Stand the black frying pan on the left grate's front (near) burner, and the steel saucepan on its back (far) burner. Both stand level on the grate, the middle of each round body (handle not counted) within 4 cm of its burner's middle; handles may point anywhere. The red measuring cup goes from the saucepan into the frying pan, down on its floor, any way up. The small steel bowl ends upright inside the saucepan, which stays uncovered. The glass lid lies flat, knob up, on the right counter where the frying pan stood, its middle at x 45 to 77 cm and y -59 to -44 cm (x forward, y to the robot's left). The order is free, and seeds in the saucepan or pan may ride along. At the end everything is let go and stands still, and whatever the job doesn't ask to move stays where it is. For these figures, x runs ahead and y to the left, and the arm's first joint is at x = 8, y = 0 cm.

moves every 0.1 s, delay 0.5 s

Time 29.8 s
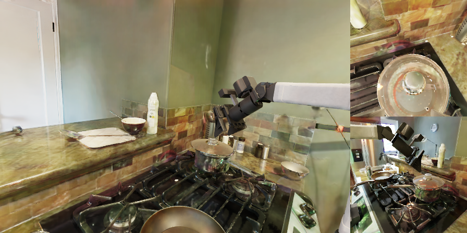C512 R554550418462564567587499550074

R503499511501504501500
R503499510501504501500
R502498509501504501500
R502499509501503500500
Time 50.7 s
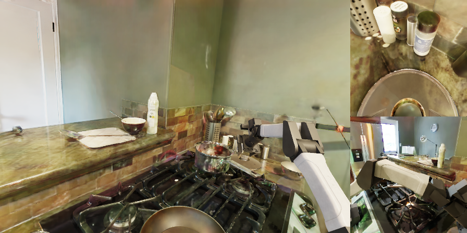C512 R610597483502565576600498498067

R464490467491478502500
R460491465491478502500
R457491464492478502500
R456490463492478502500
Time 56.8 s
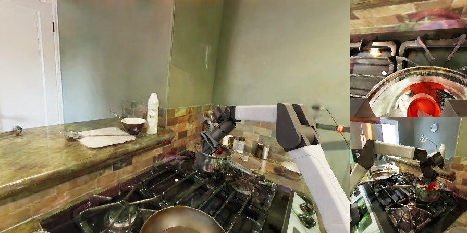C512 R542584431440578519555523580032

R499502503
R499501503
R499501503
R500501502
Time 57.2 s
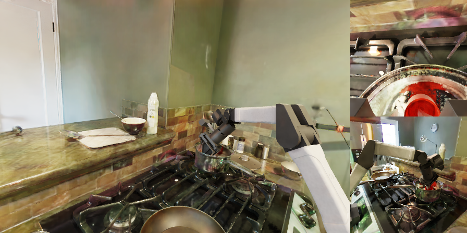C512 R542586432440578519555522580032

R500501502
hold
hold
R499498501
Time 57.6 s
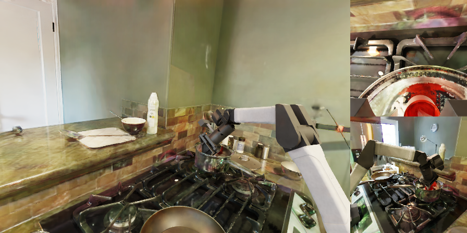C512 R541587432441578520555522580032

R500498500
R500498499
R501498498
R501498498
R501498498
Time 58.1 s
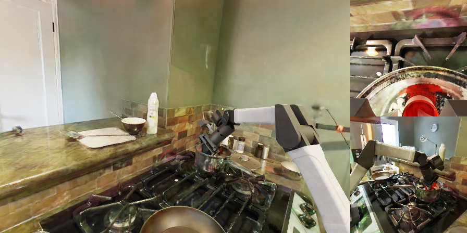C512 R541588433441578521556520580032

R501498498499501500468
R501498498499501500468
R500497499500500501482
R500497499500500501493
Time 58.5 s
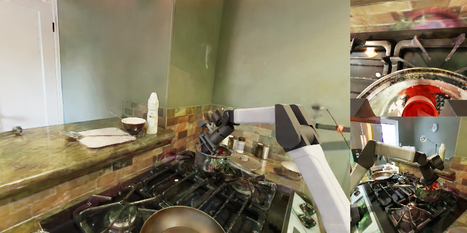C512 R541588433441578522556520580032

R500498499500500501493
R500499499500500501493
R500489499
R500480499500500502494
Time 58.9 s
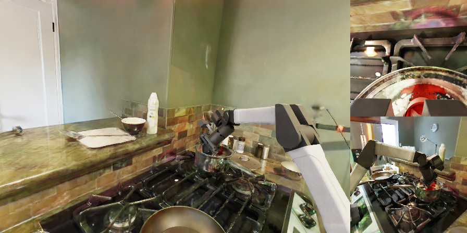C512 R541588433442578522557520580007

R500466499500500503494
R499455498501499504494
R498447500502499505495
R498446499503499506495
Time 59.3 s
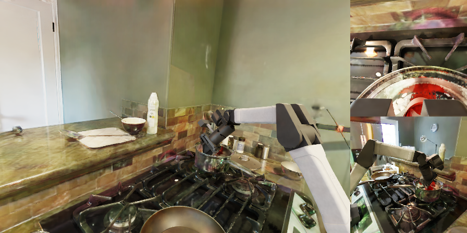C512 R541587433441578523557519580007

R500449495502499506495
R502454491500499505495
R508456484500499505495
R512456480501499506495
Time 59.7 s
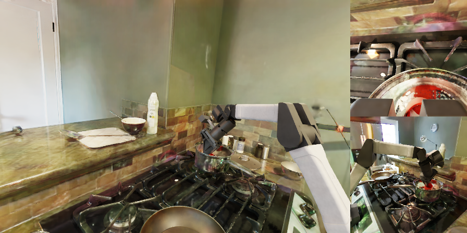C512 R541580432441577522557520580005

R512471484500499505495
R509480491500500504495
R504490498
R502498500
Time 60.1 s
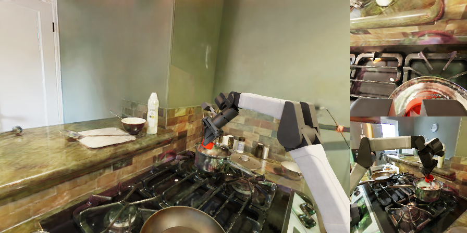C512 R540566431437574524555520581005

R502498500
R502497501
R502496502
R502497502
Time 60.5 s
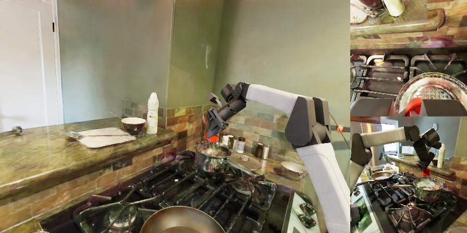C512 R542557427434571525554522581005

R501497501
R499497501
R499497501
R499498501
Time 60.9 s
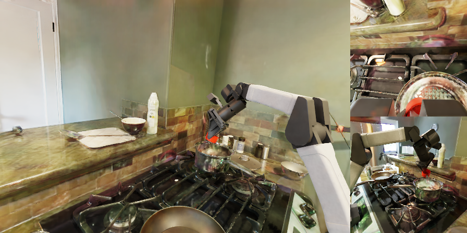C512 R543557427434571524554523581005

R499498501
R496498491
R492498482
R487498470
R481496464
R477496463504501500495
R477498465504502499495
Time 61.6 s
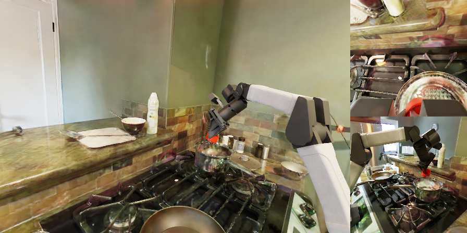C512 R543557427434571524554524581005

R479500469504503499495
R481502470503504499495
R482503469502505498495
R482503468502505498495
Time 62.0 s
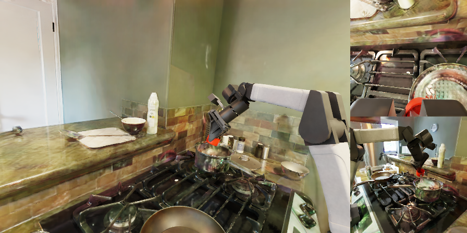C512 R541557415434572521553526581005

R482502467502505499495
R483503467502505499495
R483503467502505499495
R482503467502505499495
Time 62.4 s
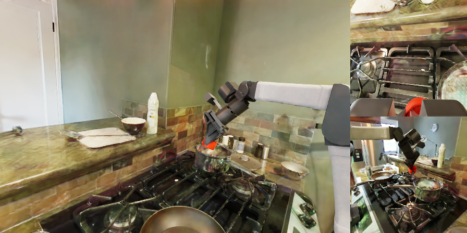C512 R534556402434572521552524582005

R482503467501505499495
R482504466501506499495
R483504466501506499495
R483505466501506499495
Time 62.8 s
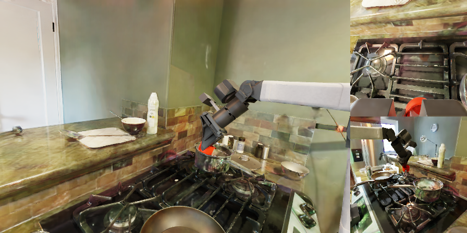C512 R529555388435573521553523582005

R483505466501506499495
R483506467501506499495
R483507466501506498495
R483508466501506498495
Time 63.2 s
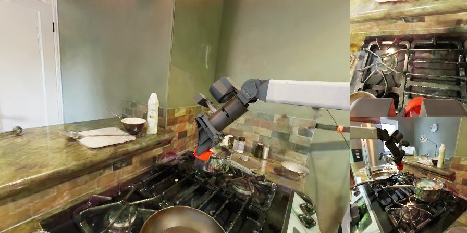C512 R523555374436574522553522582005

R484508466501506499495
R485510466501507499495
R485512466501507499495
R484512466501507499495
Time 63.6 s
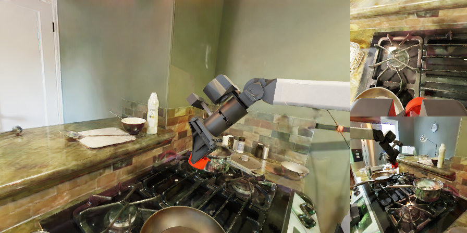C512 R518555361437575521553522582005

R483516467501507499495
R482521468501507498495
R481526469501507497495
R481534470501507496495
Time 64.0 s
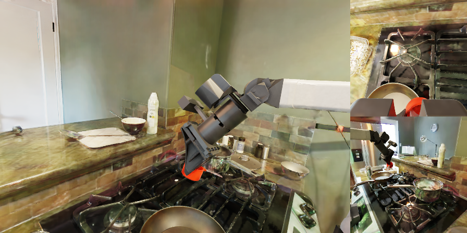C512 R513556347438576521554521582005

R481539471501507496495
R483544476501506497495
R485548481501506497495
R489550491501506498495
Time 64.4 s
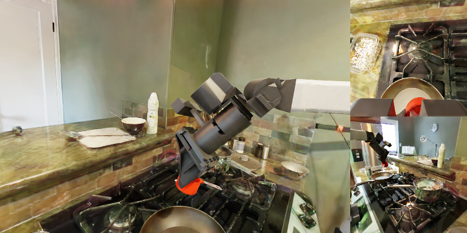C512 R508557334438575522555521581005

R490547497501505499495
R491541500502504501495
R490529501502503502495
R490525500502502502495
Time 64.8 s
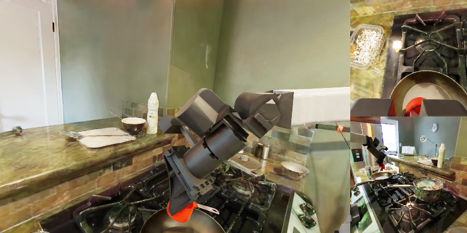C512 R505565323441577523557520580005

R491523500
R493526500
R496527500
R496526500
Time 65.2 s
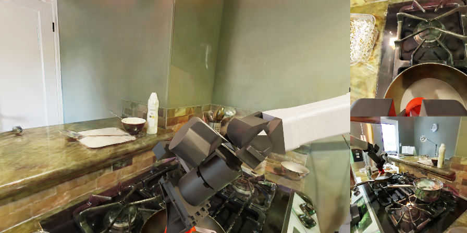C512 R504577321444579524560518578005

R497523500
R497522500
R497523500
R498524500502501498495
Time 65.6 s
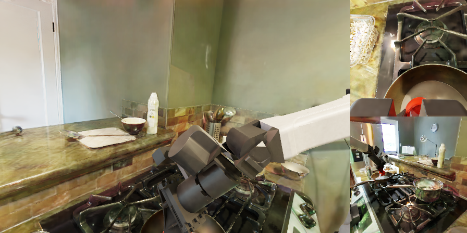C512 R503580321442577525560520578005

R498522500502501498495
R499519500502501498495
R499517500502501498495
R499516500502501498495
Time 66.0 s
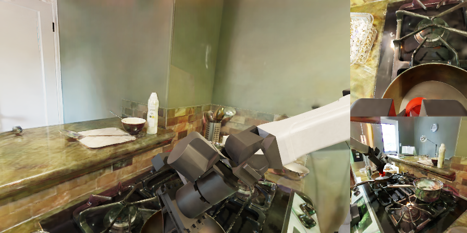C512 R503582321441577525559520578005

R500517500502501497495
R500517500502501497495
R501515500502501497495
R501509500
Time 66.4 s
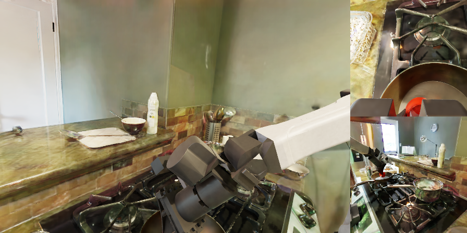C512 R502584321441577525559521578005

R500503500
R500503500
R501503500
R501503500
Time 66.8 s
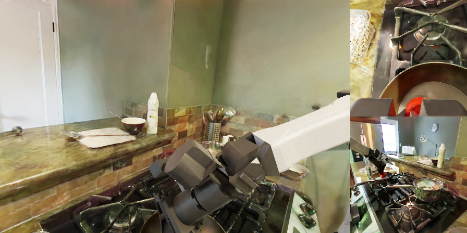C512 R502587321442578526560519578005

R502503500
R502503500
R502503500
R502503500
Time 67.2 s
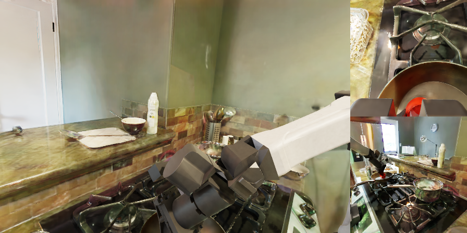C512 R502587321442577527560518578005

R502503500
R502503500
R502503500499500499525
R502503500499500499525
R501502500499500499522
R499496499
R500496499
R500496499
R500496499
R500496499
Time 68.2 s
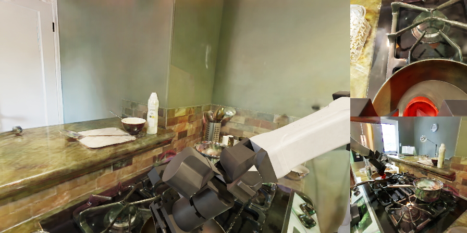C512 R502589321443578527561517577030

R500496500
R502476499
R503455498
R506442501501501502500
R507436505501502504500
R519445512502505503500
R527455519503507501500
R534467526504509499500
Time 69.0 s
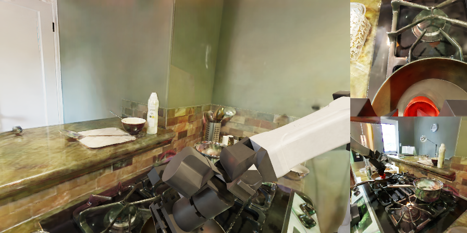C512 R503588321445580526561517578031

R536471533504511499500
R535472535505512501500
R536475535505512501500
R537480535505512501500
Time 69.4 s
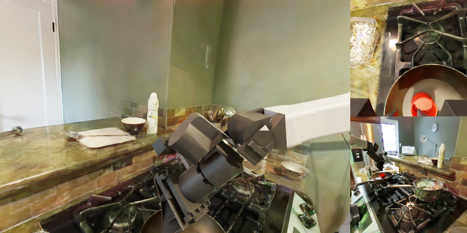C512 R505572321444579526561518577031

R539487535505512500500
R540493536505512498500
R540494535505511498500
R539493535506511499500
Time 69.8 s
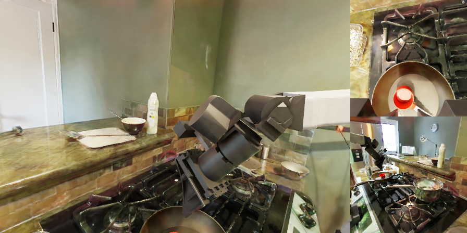C512 R515565329449580532568515571031

R539494534506510499500
R538494534506509498500
R538495534506509498500
R538496534506508498500
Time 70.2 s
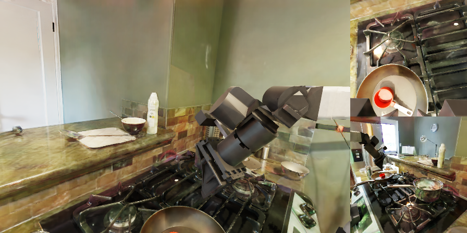C512 R526562338454579539577514563031

R538498533505508498500
R537498532505507498500
R536499531504506498500
R535500529504505498500
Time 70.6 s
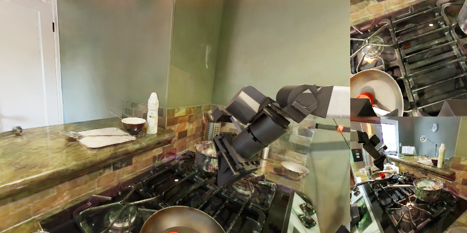C512 R538560348460579546584511553031

R534499529504505498500
R533500529504504498500
R533499530504504499500
R532500531504504499500
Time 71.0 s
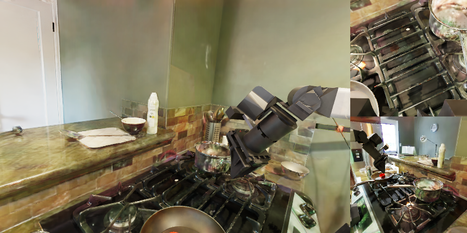C512 R550561358468579553590508543031

R530499532505503499500
R528499533506503500500
R528499533506503499500
R528500534506503499500
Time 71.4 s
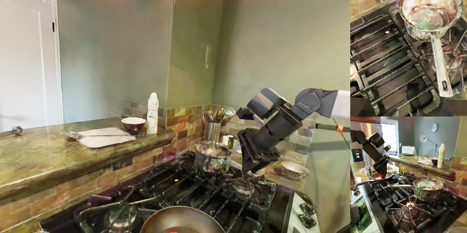C512 R562562367477580555594504534031

R528500536506503499500
R529503537506503498500
R529504537505504497500
R530504537506504497500
